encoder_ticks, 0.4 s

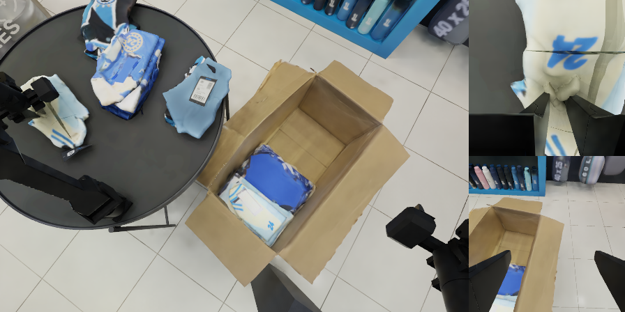R joints 1 69 73 -45 0 -2, 347 -308 286, 76 0 -65, 2 -100 3, 86. L joints 75 104 73 -52 1 5, 94 652 68, 5 12 -99, 94 -34 0, 12. Camera 147 0 753, 21 14 -97, 55 -84 0
2054,2833,2877,1540,2051,2031,86,2902,3234,2884,1457,2056,2101,12

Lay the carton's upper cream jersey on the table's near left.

2054,2833,2877,1540,2051,2031,86,2917,3241,2868,1480,2055,2117,0
